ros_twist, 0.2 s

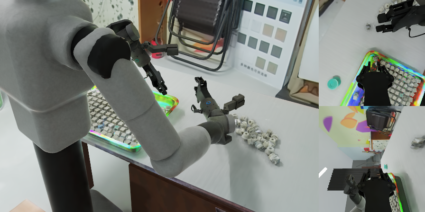R 542 -96 146, 62 79 0, 0 0 -100, 35. L 478 13 105, 33 -40 -85, -78 -62 -1, 24. Camera -366 -699 777, 62 55 -56, 66 -75 0

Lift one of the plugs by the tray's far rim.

right_twist: {linear: {x: 0.000, y: 0.000, z: 0.000}, angular: {x: 0.00, y: 0.00, z: 0.00}}
right_gripper: {position: 0.034}
left_twist: {linear: {x: -0.007, y: -0.032, z: -0.016}, angular: {x: 0.01, y: 0.01, z: -0.01}}
left_gripper: {position: 0.024}
